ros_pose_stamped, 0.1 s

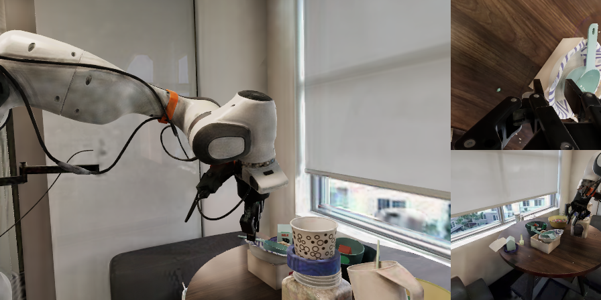R 544 76 163, 18 35 -92, 70 61 37, 31. Camera 162 -555 412, 44 89 -7, 89 -45 -2
pose: {position: {x: 0.5445, y: 0.0760, z: 0.1625}, orientation: {x: 0.392, y: 0.898, z: 0.201, w: 0.013}}
gripper: {position: 0.0314}

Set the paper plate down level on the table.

pose: {position: {x: 0.5529, y: 0.0704, z: 0.1704}, orientation: {x: 0.421, y: 0.882, z: 0.209, w: -0.005}}
gripper: {position: 0.0320}
